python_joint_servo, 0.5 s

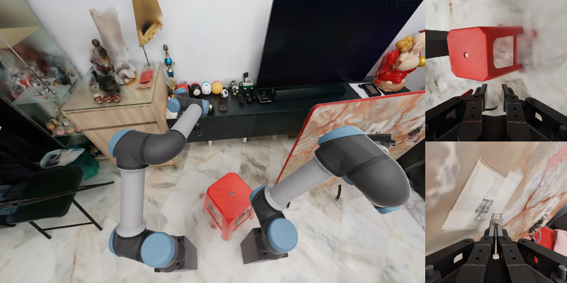R joints -260 -62 111 -211 -58 -44, 381 -881 471, 66 -71 -26, -50 -67 55, 2. L joints -198 -49 64 -86 -113 227, 653 72 332, -41 -28 -87, 77 40 -50, 21. Camera -91 23 1173, 62 -4 -79, -9 -100 -3
right.servo_j([-4.531, -1.079, 1.936, -3.691, -1.019, -0.774])
right.gripper.move(0.002)
left.servo_j([-3.462, -0.853, 1.118, -1.495, -1.974, 3.962])
left.gripper.move(0.021)

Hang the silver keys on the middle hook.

right.servo_j([-4.522, -1.078, 1.946, -3.703, -1.028, -0.771])
right.gripper.move(0.000)
